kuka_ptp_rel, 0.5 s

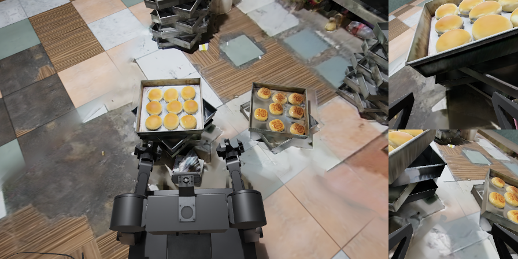R joints 5 10 4 -105 5 3 33, 438 -223 293, 92 1 -39, 13 -95 27, 99. L joints -4 -13 -6 105 -5 -1 -37, 437 232 291, 90 2 -43, -12 -95 -30, 99. Camera -137 -33 1509, 48 0 -88, -3 -100 -2

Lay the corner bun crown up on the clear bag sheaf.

L: PTP_REL {A1 14.19, A2 3.07, A3 -6.16, A4 -1.47, A5 3.28, A6 -1.76, A7 -25.13}
